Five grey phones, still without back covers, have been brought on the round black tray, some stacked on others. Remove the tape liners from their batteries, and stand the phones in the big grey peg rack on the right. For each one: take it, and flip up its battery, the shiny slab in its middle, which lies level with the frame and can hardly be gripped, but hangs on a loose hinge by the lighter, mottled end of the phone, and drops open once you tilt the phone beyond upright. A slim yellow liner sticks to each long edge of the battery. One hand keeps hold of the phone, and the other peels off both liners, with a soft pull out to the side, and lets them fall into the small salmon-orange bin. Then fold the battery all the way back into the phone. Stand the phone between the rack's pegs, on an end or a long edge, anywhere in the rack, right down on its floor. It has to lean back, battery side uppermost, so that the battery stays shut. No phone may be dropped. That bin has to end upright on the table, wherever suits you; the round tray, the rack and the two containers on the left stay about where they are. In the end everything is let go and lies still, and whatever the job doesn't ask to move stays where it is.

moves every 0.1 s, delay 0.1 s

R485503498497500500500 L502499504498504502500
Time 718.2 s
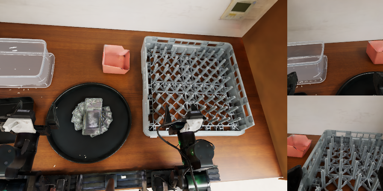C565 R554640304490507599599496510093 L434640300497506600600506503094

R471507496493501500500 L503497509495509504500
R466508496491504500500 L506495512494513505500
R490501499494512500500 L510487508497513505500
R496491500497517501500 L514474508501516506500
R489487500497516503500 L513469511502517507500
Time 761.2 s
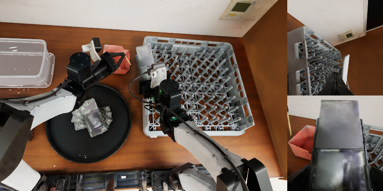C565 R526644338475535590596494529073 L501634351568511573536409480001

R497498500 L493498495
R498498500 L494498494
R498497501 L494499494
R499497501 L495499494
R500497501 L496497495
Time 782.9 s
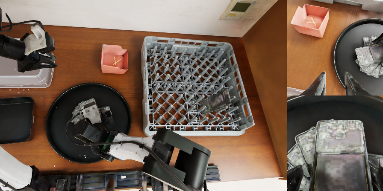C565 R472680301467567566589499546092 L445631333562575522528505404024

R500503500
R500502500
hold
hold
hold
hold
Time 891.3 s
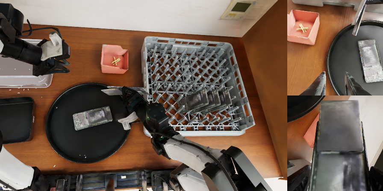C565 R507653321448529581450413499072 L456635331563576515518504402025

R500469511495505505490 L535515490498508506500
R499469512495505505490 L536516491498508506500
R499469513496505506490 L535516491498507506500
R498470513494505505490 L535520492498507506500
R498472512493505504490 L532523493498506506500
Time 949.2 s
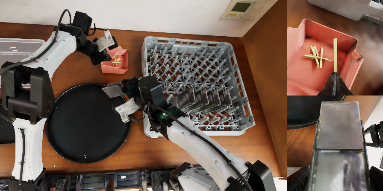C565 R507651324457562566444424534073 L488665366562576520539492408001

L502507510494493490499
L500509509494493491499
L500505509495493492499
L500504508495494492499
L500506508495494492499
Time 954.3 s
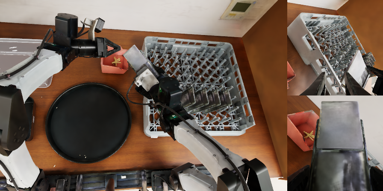C565 R523642338470534589573448545073 L497635357589531534545425452024

R506505499486521548490 L515489477489490489500
R506505498490515533490 L518487483490491491500
R506505498494510519490 L517485491492492492500
R506505498497507510490 L515485496495493494500
R506505498498505505490 L512484501497494496500
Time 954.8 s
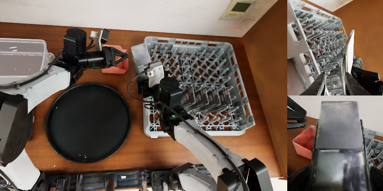C565 R524642338470534589593490535073 L505637350589525537538414466024

R506505498499504503490 L509485504499495498500
R506504498499504501490 L508485507501496498500
R505503499500503500490 L508484509503497499500
R504500500 L509484511503497499500
R502500500 L510485513504497499500
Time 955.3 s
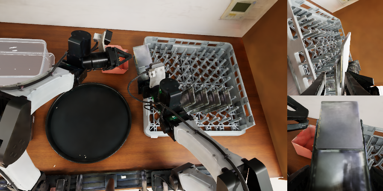C565 R525643338472535589594494532073 L508636350589525539537412471024

L509486512503497499500
L507487510503498499500
L506485509504498499500
L505484508504498499500
L504484508504498499500
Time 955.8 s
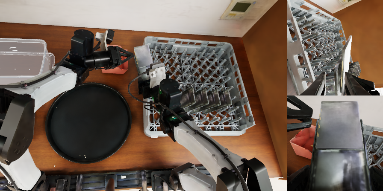C565 R525644338473535590595494531073 L509637351589525539538412472024

L504484508504498499500
L505484507504498499500
L504487505503498499500
L502493503
L500495502
L499496502
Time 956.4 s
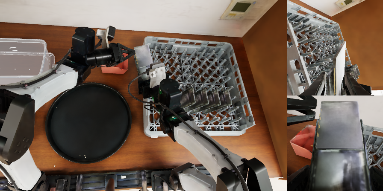C565 R525643338473535590595494531073 L510634353588524541537412470024

L500497501
L500498500
hold
hold
hold
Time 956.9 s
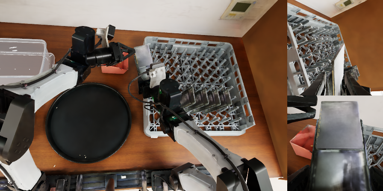C565 R525643338473535590595494531073 L510633354588523542537412470024

L501501501
L502502502
L503502503
L504503503
L505505503
L505506502
L504506501
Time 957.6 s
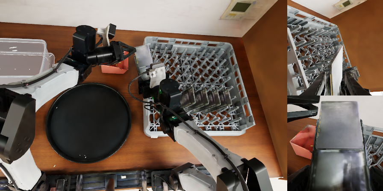C565 R525643338473535590595494531073 L511632354588522542537413469024

L502505501
L501504501
L501504501
L501504501
L501504501
L501503501
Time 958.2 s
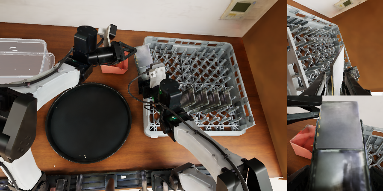C565 R525643338473535590595493531073 L512633355588523542537412469024

hold
hold
hold
hold
L500500500500500500475
L500500499500500500475
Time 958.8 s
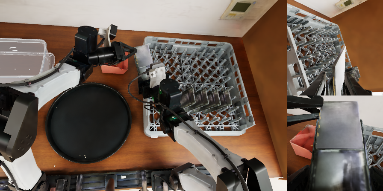C565 R525643338473535590595493531073 L512634355588523542537412469016

L500500499500500500493
hold
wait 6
L497500499500498499499
L495501498500495498499
L492502497500491497499
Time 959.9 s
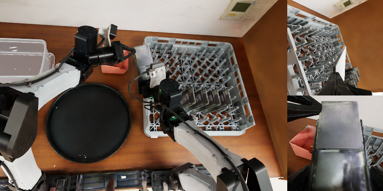C565 R525643338473534590595493531073 L512633355588522542537413468001

L488505495498488496499
L485504494498485496499
L482503494498484495499
L480503494497484495499
R502500501 L478503494497484495499
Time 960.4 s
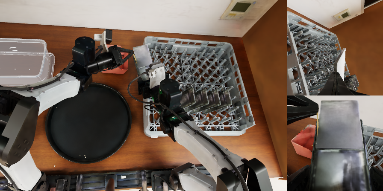C565 R524643338471535589594493533073 L509634354583514554534411470001

R503500501 L477504494497485496499
R504500501500503501490 L477504494497486496499
R505500502500503500490 L478503495497488497499
R502500501 L483500497498491498499
L485496496500492498499
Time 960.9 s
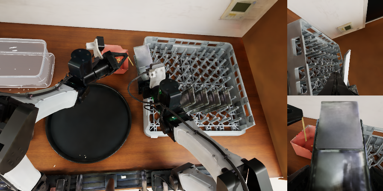C565 R525643338473535590595494531073 L504636352575512565534408478001

L485495495501493498499
L485496494500492498499
L485497494500492498499
L487497495500494498499
L490497495500496498499
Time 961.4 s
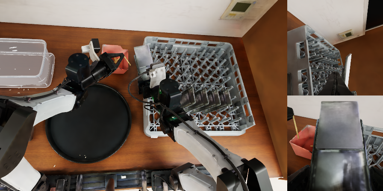C565 R525643338473535590595494531073 L500636351570509571533408480001

L493497495
L493497495
L494497495
L494497495
L495496497
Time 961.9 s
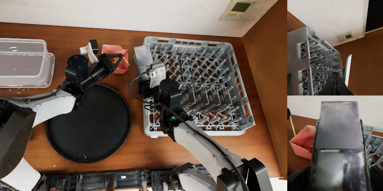C565 R525643338473535590595494531073 L499636351568509572532407481001

L496497498
L498499499
hold
hold
hold
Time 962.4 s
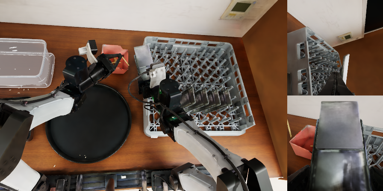C565 R525643338473535590595494531073 L499635350568508573532407481001

R505489494507502497490 L497511510499502506499
R511478489515505495490 L495521520498505511499
R516471483520507492490 L494526530498507515499
R520470480521509490490 L495525537500510516499
R519474479521509489490 L497528535501512517499
R520476479520510489490 L498528533501513518499
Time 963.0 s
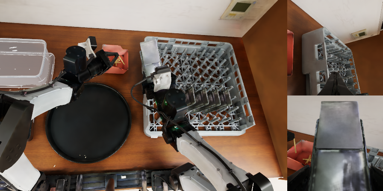C565 R530632334479513597596483523073 L495644358568524569544411488001

R520477480519511488490 L498528533502513518499
R519477480519511488490 L498527534503513517499
R518479481518510488490 L498526533503513516499
R515485483514509489490 L497524529503512514499
R512491486511508490490 L498520525503511512499
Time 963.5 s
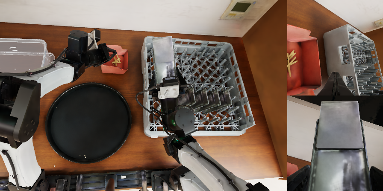C565 R537618327490482598595469504073 L493656369568544559561422487001

R509497490506506493490 L499513518504508508499
R507500492504505494490 L500512516504507506499
R506501493503504495490 L499513515502507506499
R506498493504504496490 L498516515501506505499
R506501494503503497490 L498515515501505505499
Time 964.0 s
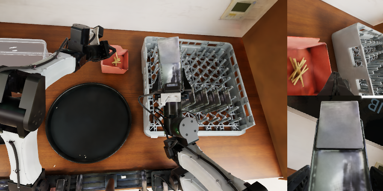C565 R539613324493469595592462494073 L492659374567550554568429482001

R505502494503503497490 L498514513500505504499
R505503496502503497490 L499513513500505504499
R504505497501503497490 L498513513501505504499
R505505497501502497490 L498514513501505503499
R503507498500502498490 L498513510501504502499
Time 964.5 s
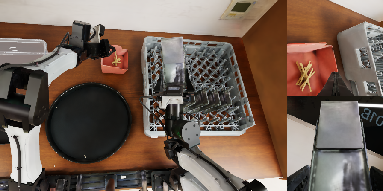C565 R541609322495462592591461489073 L491662377566555551571432481001

R502509499 L499511507500503501499
R500510499497500498490 L499509506
R500510499497500499490 L500509506
R500508499 L500508506
R500508498 L500509506
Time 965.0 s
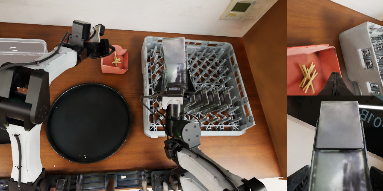C565 R541609322496461592591460487073 L491663378566555551572433480001

R500506499 L499508504
R500504499 L499505502
hold
L501498500
hold
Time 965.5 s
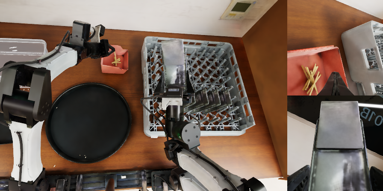C565 R542611321496463593591459488073 L490665379567555550571433478001

hold
hold
L500500500500500500524
L500500500500500500524
R501499500501509478490 L500500500500500500516
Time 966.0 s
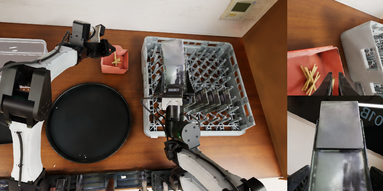C565 R542611321496463593590459488073 L491665379567555549571433478016

R501499500501519456490
R499499500502525441490 L493487497503505503500
R499500500501527435490 L485475494506510507500
R500500500501523447490 L485469496509511507500
R500500500501523446490 L483455497515513507500
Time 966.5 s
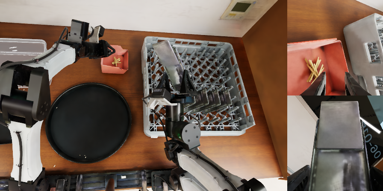C565 R542611321496462593553421470073 L488666377567560544573435477024

R501500500502525442490 L483445494517516507500
R501499500502521451490 L487445494517514506500
R504499499501514467490 L484440492520516506500
R507499498501507482490 L481442484520518508500
R506499498501503491490 L485451486517515506500
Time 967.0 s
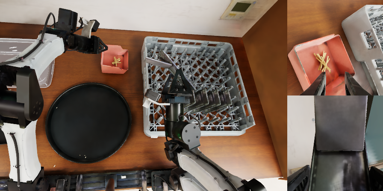C565 R542611321496463593495407462073 L480657373568563537573444461024

R506499499501501495490 L483454484519515506500
R505500500500499497490 L481459476518517507500
R504499500 L484464476516515506500
R500498500500489518490 L481466474517516507500
R497499500500481537490 L479471468516517508500
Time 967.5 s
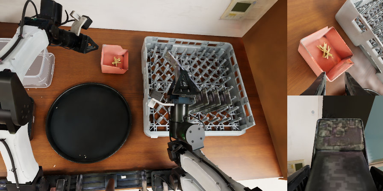C565 R547611321498462593490408463073 L472647367569564533569457441024

R496499500500480540490 L482478470513515507500
R498503500493487527490 L480479469514516507500
R499507501487493513490 L479481465514517508500
R500498498491497506490 L483483468513515507500
R501488499493499503490 L481480468514516508500
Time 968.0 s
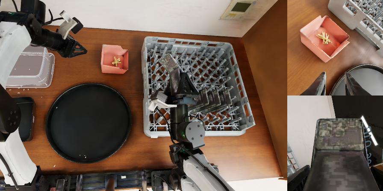C565 R546618321496477597521405479073 L463642356568568529560471425024

R502487501490501500490 L480480464513517508500
R502483501493501500490 L482482469513515507500
R503479501494502500490 L480481470515516508500
R503482502491503499490 L479483465513517509500
R503484502493503499490 L482486469512515508500
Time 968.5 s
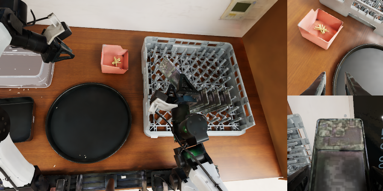C565 R547622320496500600516401501073 L454636346566571524548485413024

R504481502493503499490 L480485470514516509500
R505484502490504498490 L478485466513517510500
R504484502493503499490 L481487470512515509500
R504483503492504498490 L488490481511510507500
R504489503487504497490 L496493488508506504500
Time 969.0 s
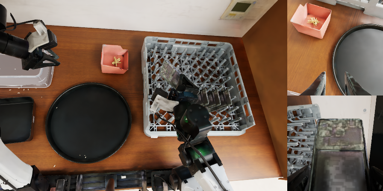C565 R548625319500521598510403521073 L445632336564574521532499405024

R504490504484504496490 L500496490503503502500
R503491505483504496490 L501498490
R503491506483505495490 L500498490
R503492506484505495490 L500498490
R503493506484505495490 L500497492
